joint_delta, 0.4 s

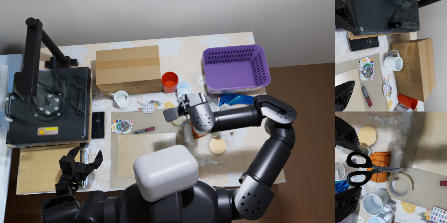R joints -90 -43 100 -135 16 80 92, 369 -166 222, 5 -14 -99, 97 23 2, 70. L joints 56 7 48 -160 27 49 -33, 266 335 215, 78 -22 -59, -26 -97 1, 92. Camera 77 -13 1296, 29 -2 -96, -9 -100 -1

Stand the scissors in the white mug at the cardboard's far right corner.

R472494508547436446457459
